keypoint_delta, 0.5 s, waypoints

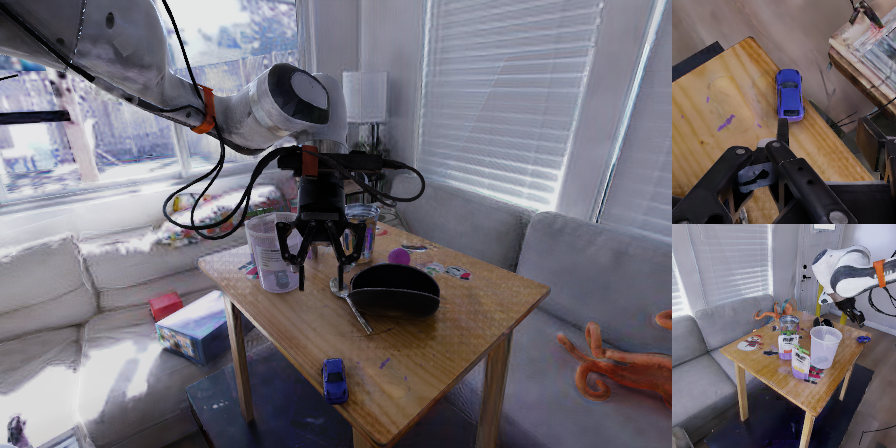R -28 282 437, -1 78 -63, -100 -5 -5, 54. Camera 400, -1 39 92, 100 2 0

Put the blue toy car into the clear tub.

R509548486519479483510487480
